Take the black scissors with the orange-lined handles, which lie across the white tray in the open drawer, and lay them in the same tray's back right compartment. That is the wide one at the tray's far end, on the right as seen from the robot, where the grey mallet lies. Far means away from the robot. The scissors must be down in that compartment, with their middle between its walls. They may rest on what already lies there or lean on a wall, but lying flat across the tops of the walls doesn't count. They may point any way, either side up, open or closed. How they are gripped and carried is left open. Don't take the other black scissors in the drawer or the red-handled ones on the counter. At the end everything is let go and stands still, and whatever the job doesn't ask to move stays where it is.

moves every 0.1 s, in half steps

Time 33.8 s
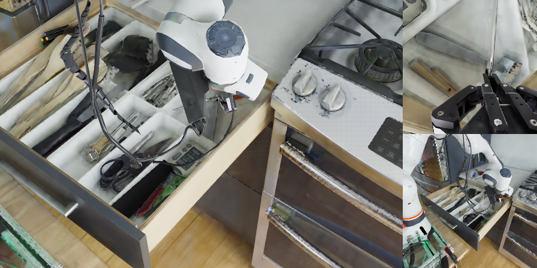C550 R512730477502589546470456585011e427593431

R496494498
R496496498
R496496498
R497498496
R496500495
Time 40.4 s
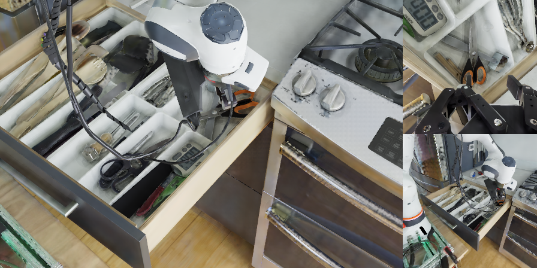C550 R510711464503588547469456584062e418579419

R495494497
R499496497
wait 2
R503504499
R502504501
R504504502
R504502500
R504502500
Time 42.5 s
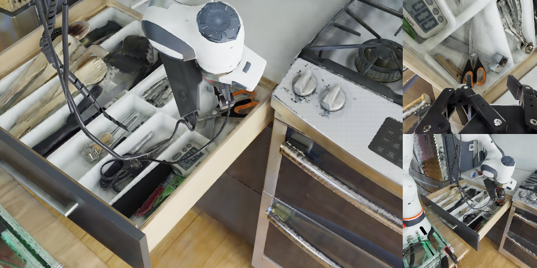C550 R509710464503588547469456584062e417579419

R504498502
R504498502
R504498502
R504498502
hold
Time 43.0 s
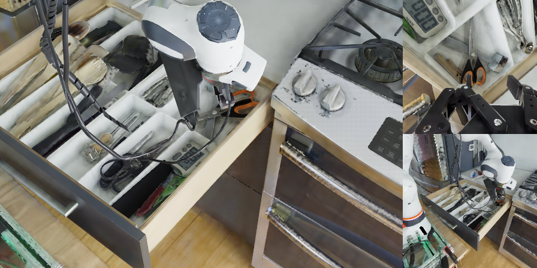C550 R509710464503588547469456584062e417579419

hold
hold
hold
hold
hold
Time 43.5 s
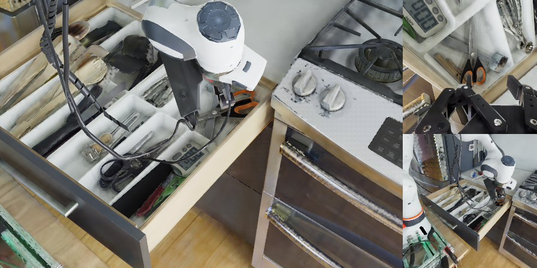C550 R509710464503588547469456584062e417579419

done
